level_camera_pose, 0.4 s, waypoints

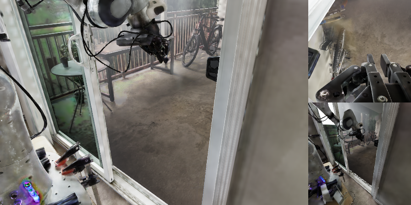R 28 212 768, 40 86 33, -79 14 60, 18. Camera 508, -1 46 89, 100 3 0
R507553442540586533421514560018

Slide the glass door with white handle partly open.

R471553454534588532419510558030
